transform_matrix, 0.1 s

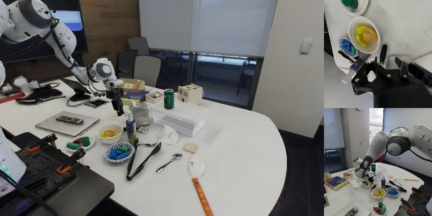R 619 88 105, -12 -39 -91, 80 50 -32, 68. Camera -72 -651 614, 76 48 -43, 53 -85 -2
matrix: -0.585 0.802 -0.120 0.619 0.770 0.503 -0.391 0.088 -0.253 -0.322 -0.912 0.105; gripper: 0.068

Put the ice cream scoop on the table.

matrix: -0.618 0.774 -0.138 0.621 0.751 0.529 -0.395 0.089 -0.233 -0.348 -0.908 0.101
